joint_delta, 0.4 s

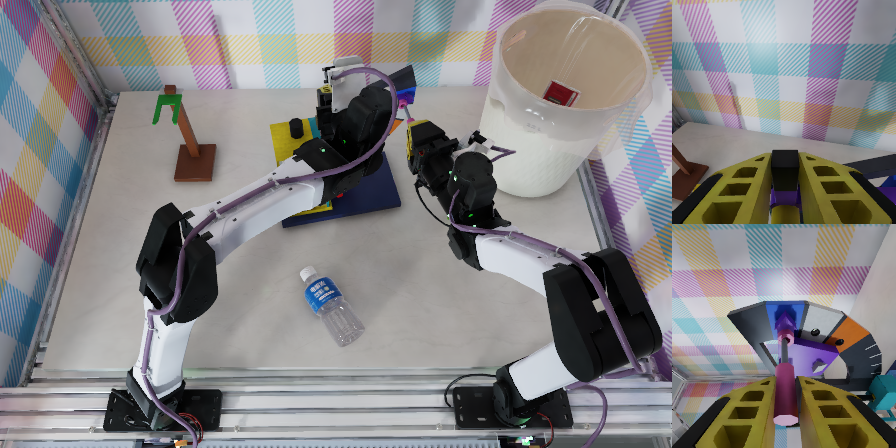R joints 21 86 40 46 -1 91, 430 -141 251, 93 37 0, -1 1 -100, 13. L joints -49 117 105 -7 -60 -16, 471 -4 309, 96 22 -18, 22 -98 -1, 18. Camera -166 -6 948, 50 1 -87, -1 -100 -1

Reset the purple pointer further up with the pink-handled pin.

R499521514508498501487 L500500500500500500482
